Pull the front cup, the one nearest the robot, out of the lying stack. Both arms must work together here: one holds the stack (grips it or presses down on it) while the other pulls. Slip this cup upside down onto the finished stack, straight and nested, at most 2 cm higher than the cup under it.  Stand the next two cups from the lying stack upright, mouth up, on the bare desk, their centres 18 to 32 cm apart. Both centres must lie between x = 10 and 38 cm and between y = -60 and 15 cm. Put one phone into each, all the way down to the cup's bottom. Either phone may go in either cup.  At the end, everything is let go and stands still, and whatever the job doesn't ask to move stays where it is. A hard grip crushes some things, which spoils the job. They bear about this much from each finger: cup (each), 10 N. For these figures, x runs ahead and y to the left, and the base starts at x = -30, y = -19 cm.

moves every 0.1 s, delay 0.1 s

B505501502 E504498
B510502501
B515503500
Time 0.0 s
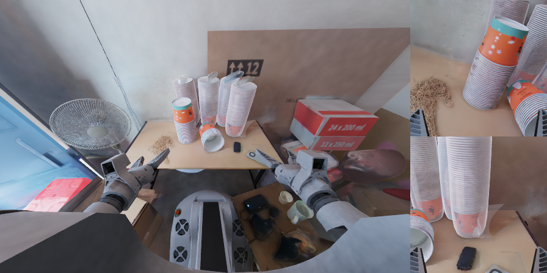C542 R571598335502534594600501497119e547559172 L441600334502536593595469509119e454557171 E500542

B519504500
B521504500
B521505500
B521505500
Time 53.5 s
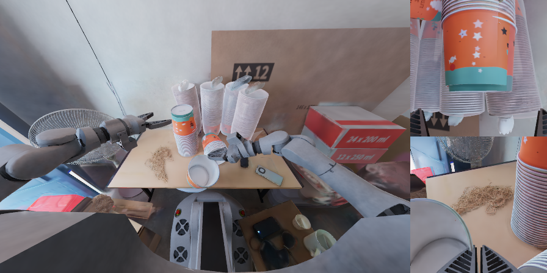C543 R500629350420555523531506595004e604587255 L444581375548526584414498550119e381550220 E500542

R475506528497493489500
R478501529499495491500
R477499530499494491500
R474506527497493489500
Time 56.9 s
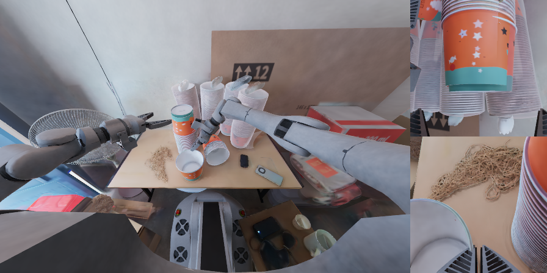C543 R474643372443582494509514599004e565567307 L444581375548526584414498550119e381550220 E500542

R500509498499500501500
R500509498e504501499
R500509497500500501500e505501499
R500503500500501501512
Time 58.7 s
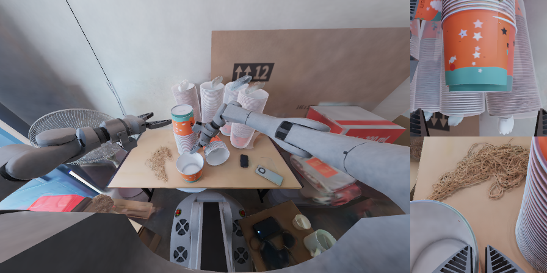C543 R474646370442581493508515599014e567567307 L444581375548526584414498550119e381550220 E500542

R508470502503499497500
R517473501505497494540
R524477500507495492540
R534486499510492489540
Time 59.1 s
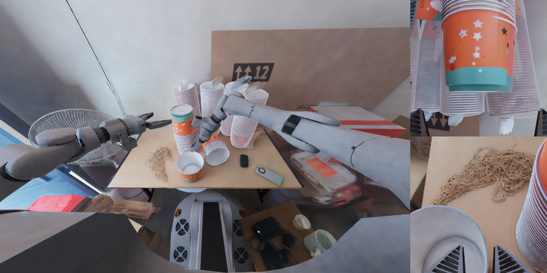C543 R477636369446584493505511599041e572564309 L444581375548526584414498550119e381550220 E500542

R539490499511491487536
R527493502507495492526
R526491503508495492510e520480505
R534493499510493489500e525476504
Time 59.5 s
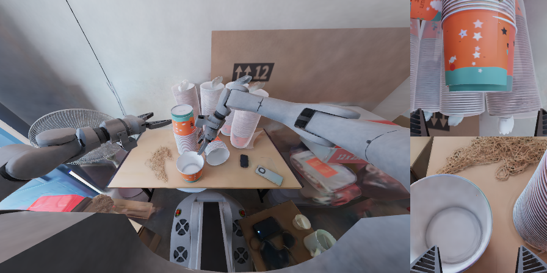C543 R489633366458591497495501600085e581558310 L444581375548526584414498550119e381550220 E500542

R525489503508495492500
R527490505509495492500
R534492500511492489500
R526492500508494491500
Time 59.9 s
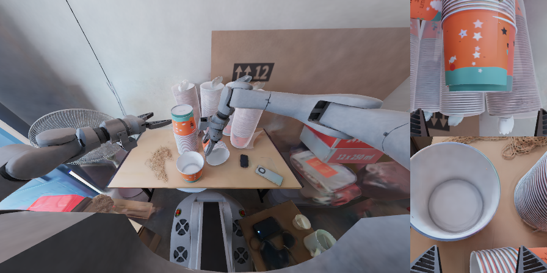C543 R499632364470595503485492599086e588552310 L444581375548526584414498550119e381550220 E500542

R526491502508495491500
R533492501510493489500e518473501
R524491501508494492500e515475501
R524486505509494493500
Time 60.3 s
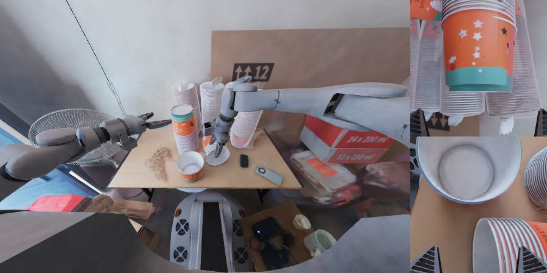C543 R511631361482598510474485595086e595545310 L444581375548526584414498550119e381550220 E500542

R532489500510493490500
R525491502508495492500
R524489502508494492500
R532490500510492489500e513472497
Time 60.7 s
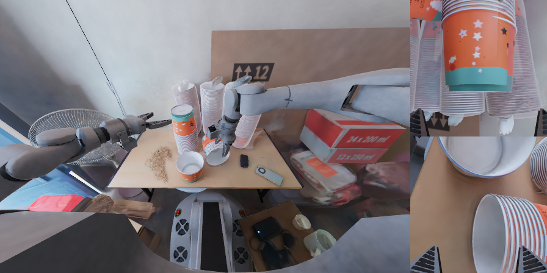C543 R520629359492598518464480591086e600538309 L444581375548526584414498550119e381550220 E500542

R523490501508494493500e510475499
R521489509509493494500
R530496505508490491500
R532501507506486491500
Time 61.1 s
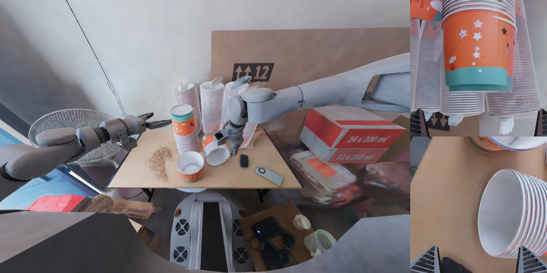C543 R532628358501596527452477585086e605530307 L444581375548526584414498550119e381550220 E500542

R530504511504484492500
R529510514501483493500
R529513515499482494500
R518507513500489497500
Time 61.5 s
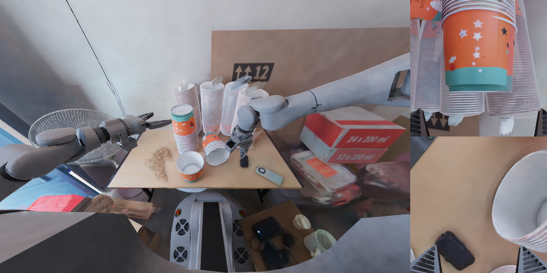C543 R544633359505595529432482571086e611525302 L444581375548526584414498550119e381550220 E500542

R518507513500490497500
R524513514500485495500e507491493
R519509511500489496500e505492495
R517507514500489496500
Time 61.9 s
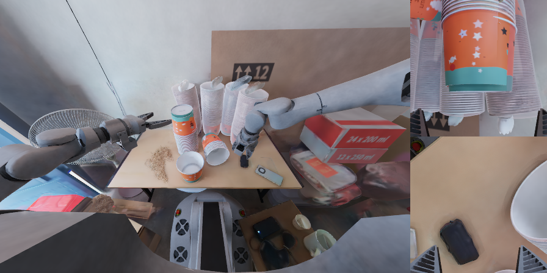C543 R553639361506596527420488558086e615523299 L444581375548526584414498550119e381550220 E500542

R521511515500486496500
R518510511500489497500
R515507510500491497500
R515507509500491496500
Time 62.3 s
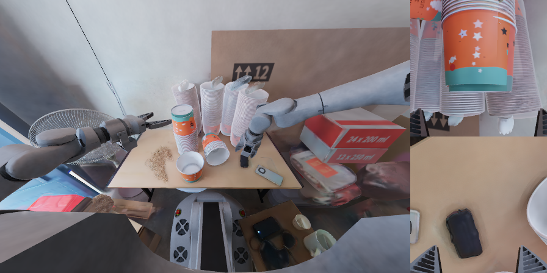C543 R559644365506596527411493546086e616522297 L444581375548526584414498550119e381550220 E500542

R514507509500491497500
R511505509500492498500
R507502507501496498500
R506501506501497498500
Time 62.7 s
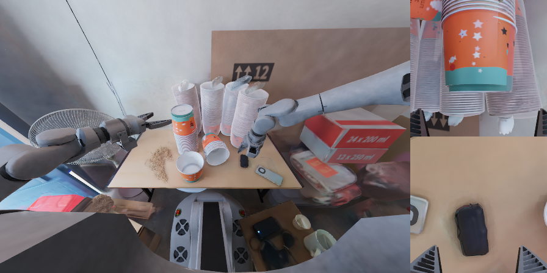C543 R564647366506596526407497536086e616522297 L444581375548526584414498550119e381550220 E500542

R506502506501496498500
R506503505500496499500
R505502505500496499500
R505502505501496499500
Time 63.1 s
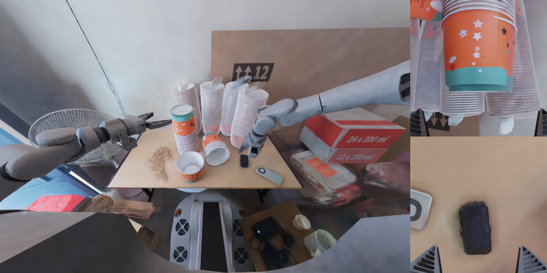C543 R566648367507596525406498533086e616522297 L444581375548526584414498550119e381550220 E500542

R505502505501496499500
R505501505501497498500
R504500505
R502499504
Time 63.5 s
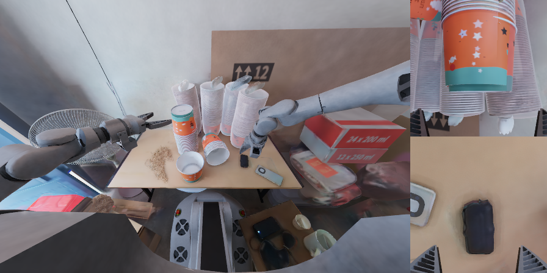C543 R568649368507596526404499529086e616522298 L444581375548526584414498550119e381550220 E500542

R502499503
R502499503
R502499503
R502499503
R501499502
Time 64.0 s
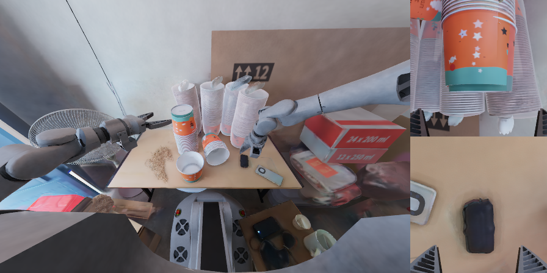C543 R568649368508596526404500529086e616522298 L444581375548526584414498550119e381550220 E500542

hold
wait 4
R501509502
R501517505
R501528505
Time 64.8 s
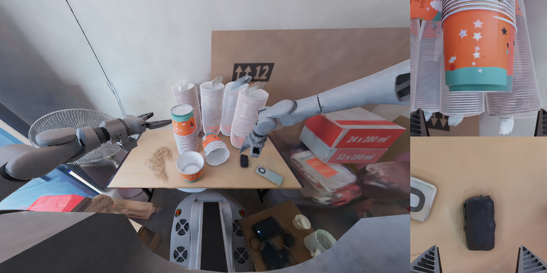C543 R568651370508596527404500528086e615523298 L444581375548526584414498550119e381550220 E500542

R501534505
R500536505
R499532505
R499523503
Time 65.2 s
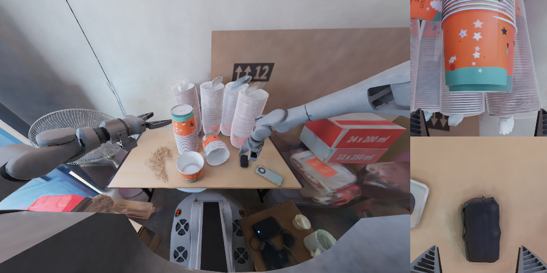C543 R570662372508596527404500528086e612529301 L444581375548526584414498550119e381550220 E500542

R499519502
R498517502
R498517502
R497512501e498512499
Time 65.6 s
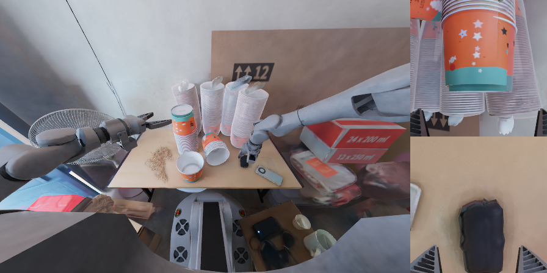C543 R570669374509596527404501529086e609533303 L444581375548526584414498550119e381550220 E500542

R498510500e498511499
R501511497
R501510498
R498508499
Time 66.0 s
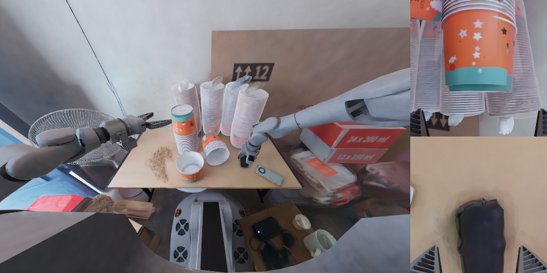C543 R570672375509596527404500529086e608536303 L444581375548526584414498550119e381550220 E500542

R498506499
R497506499
R497507499
R497506499
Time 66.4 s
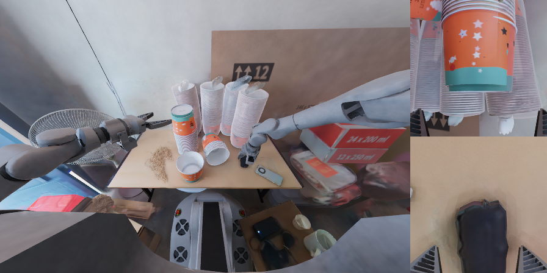C543 R571674375509596527404501529086e607537304 L444581375548526584414498550119e381550220 E500542

R497504499499500501460
R497503499499500501460
R497503499499500501477
R497503498499500501490
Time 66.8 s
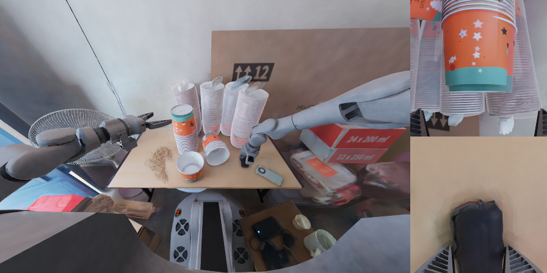C543 R571675376509596527404501528055e607538304 L444581375548526584414498550119e381550220 E500542

R497503497499500501490
R497503496499500501490
R497503496
R497503496
R497502496
R497502496
R497502496
R497502496
R497502496
R497502496
R497502496
R497502496
R497503496
R497494495
R496486494
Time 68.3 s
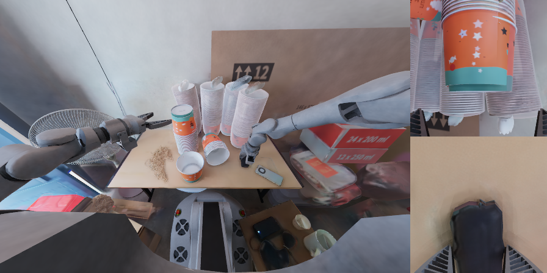C543 R570675376508596527404500528055e607537304 L444581375548526584414498550119e381550220 E500542

R494475490498504501490
R492469486497507501490
R484464480496510501490
R478463474495512501490
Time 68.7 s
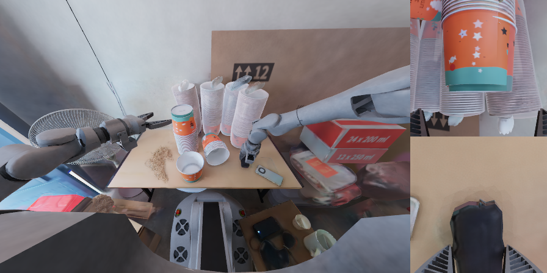C543 R568667369509597522406501533055e609533303 L444581375548526584414498550119e381550220 E500542

R474463468493514501490
R473463465492516501490
R472463464492517501490e497491504
R472464463492517501490e495490505
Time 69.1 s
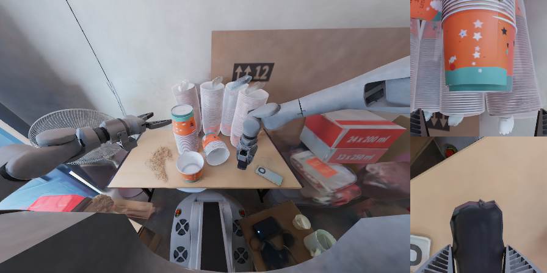C543 R557653355511599509415505552055e609528304 L444581375548526584414498550119e381550220 E500542

R472466462491516501490
R472465464492515501490
R470472474495512501490
R470479483497508500490e480481515
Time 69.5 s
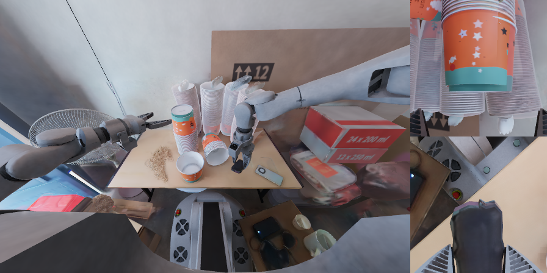C543 R546639341510599495428511568055e606524307 L444581375548526584414498550119e381550220 E500542

R474486488497505500490e479479515
R471488500500502500490
R467492506502501501490
R464495505
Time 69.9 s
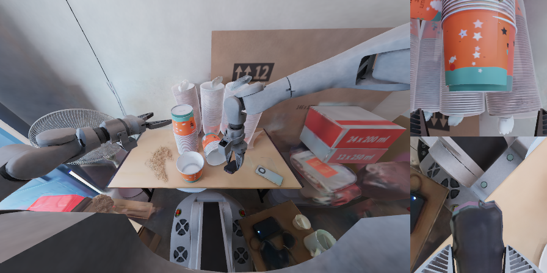C543 R534634337509599492432512572055e598519312 L444581375548526584414498550119e381550220 E500542

R465499504501499500490e469493514
R464500506502498500490e465492514
R463498511504497500490
R475498507
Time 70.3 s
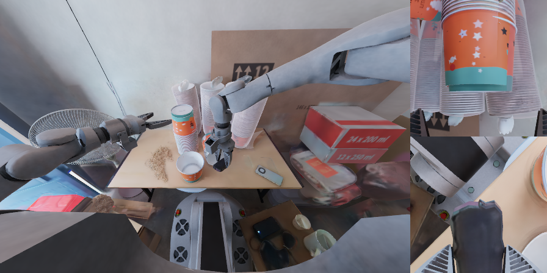C543 R520633340509599495431510572055e586518318 L444581375548526584414498550119e381550220 E500542

R474500505501499501490
R468500506501499501490
R462500506502498501490e465497506
R475501502e474493504
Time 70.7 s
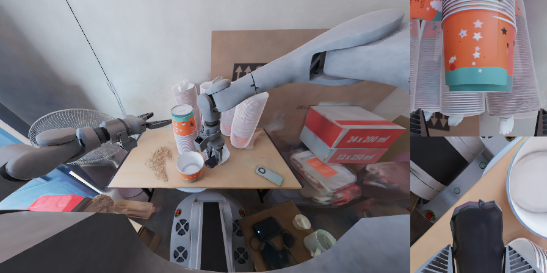C543 R509633344508600499429506570055e576519320 L444581375548526584414498550119e381550220 E500542

R475499506502498500490
R469498509502498500490
R462499508502498501490
R473501503
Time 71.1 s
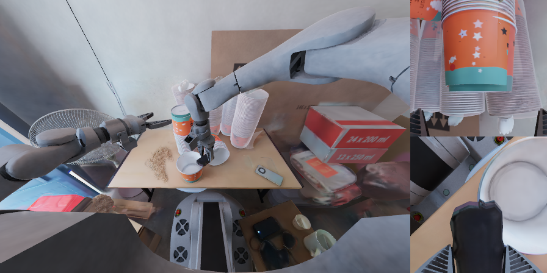C543 R498632348508600502428504569055e566518321 L444581375548526584414498550119e381550220 E500542

R474500503502498500490e475499499
R472500505502498500490e472498498
R472499506502498500490
R477499506501498501490
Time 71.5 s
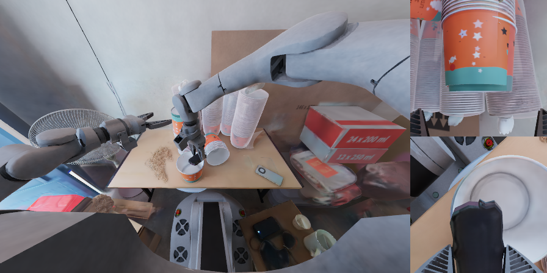C543 R487632350507600505426502567055e556519321 L444581375548526584414498550119e381550220 E500542

R487500501
R489500500500499500490
R488500501e487497498
R487500501501499500490e487496497
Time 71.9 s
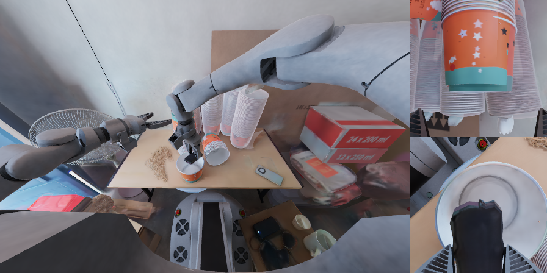C543 R482632352507600506425501567055e551520321 L444581375548526584414498550119e381550220 E500542

R490499502
R491499502
R493500501
R494501498500499501490
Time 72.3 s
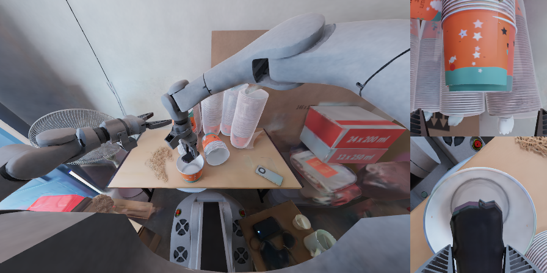C543 R478632353507599508425500566055e547519320 L444581375548526584414498550119e381550220 E500542

R494501498
R494500499
R496500500
R497500499
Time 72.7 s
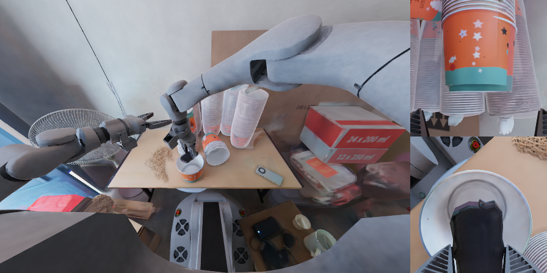C543 R476632354507599508424500565055e545520320 L444581375548526584414498550119e381550220 E500542

R498500498e497497499
R498500498
hold
hold
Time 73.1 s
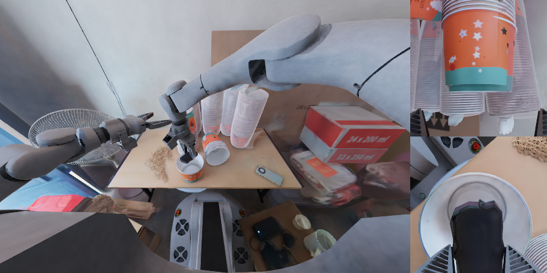C543 R476632353506599508424500565055e545519319 L444581375548526584414498550119e381550220 E500542

hold
R500506501
R501512502
R502521501497500502490
R501527500495500504490
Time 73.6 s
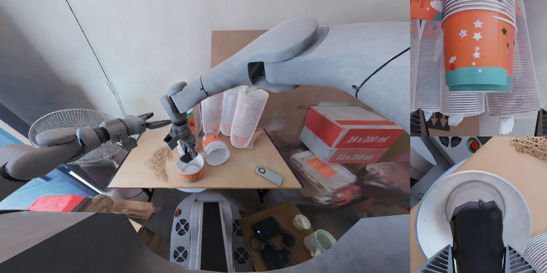C543 R476635354506600507424500565055e545521319 L444581375548526584414498550119e381550220 E500542

R503530502494500505490
R503531501493500505490
R503532500493500505490
R502533499493500505490
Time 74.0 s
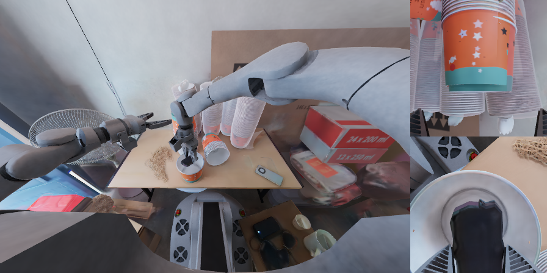C543 R476645354498600499424500565055e548530319 L444581375548526584414498550119e381550220 E500542

R502533499493500505490
R503532499494500505490
R504522498496500503490
R503519498496500502490
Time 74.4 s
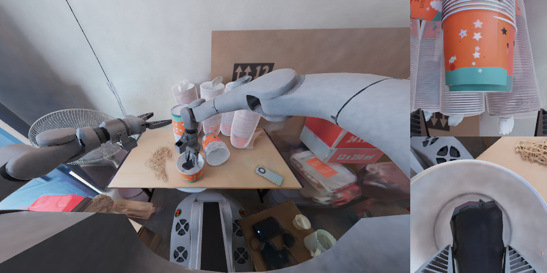C543 R476655355491599491424499565055e549541318 L444581375548526584414498550119e381550220 E500542

R502518499496500502490
R501519497496500502490
R500514496498499502490
R499511496498499501490
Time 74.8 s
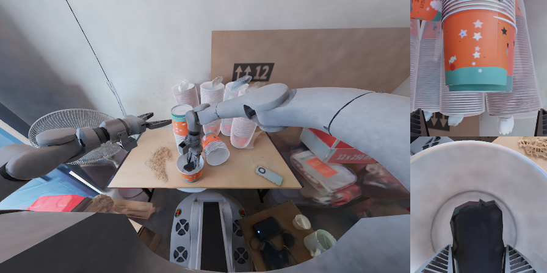C543 R477661355488598486425500566055e547548315 L444581375548526584414498550119e381550220 E500542

R499510498
R499510497499500501490
R499508496
R500507498
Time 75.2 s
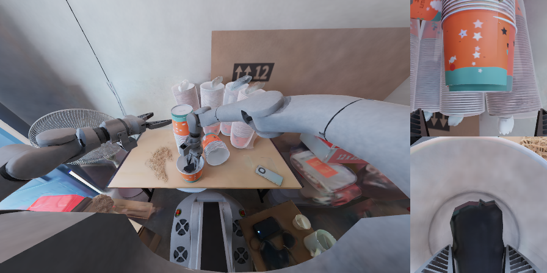C543 R476664355487598485425500566055e546551313 L444581375548526584414498550119e381550220 E500542

R500507499
R500508499
R500506498
R500504498499499500522
